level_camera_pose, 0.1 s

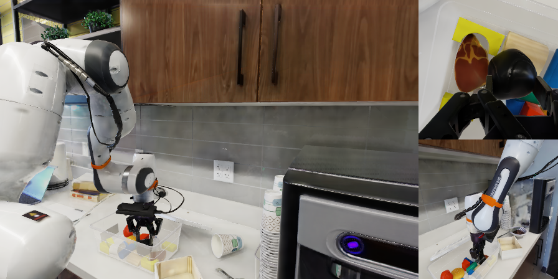R -242 490 779, 0 100 -2, -99 0 15, 49. Camera 562, 0 12 99, 100 -2 0
R439622445500600498401500515049

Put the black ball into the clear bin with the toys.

R439624445500600499401500515067
